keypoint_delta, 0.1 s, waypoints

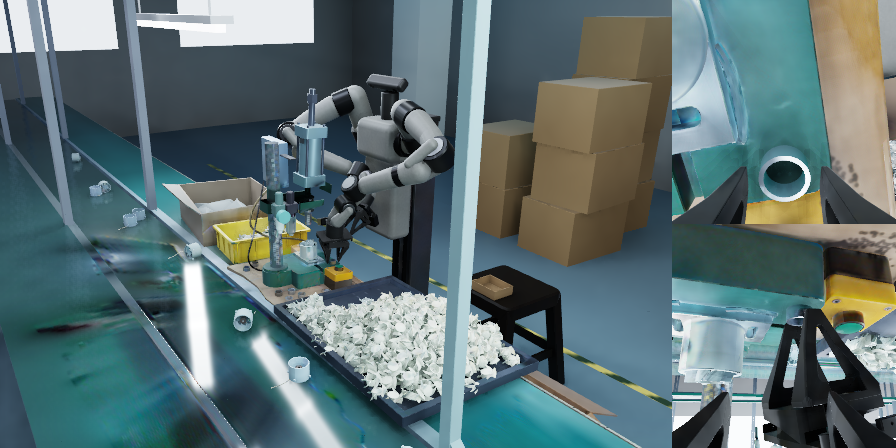R 36 679 1813, -50 70 -51, 72 1 -69, 47. L -10 751 1735, -6 98 16, 93 0 36, 34. Camera 823, 0 34 94, 100 0 0

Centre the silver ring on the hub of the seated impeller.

R500500500509500491493500507 L501500500503501502495501498
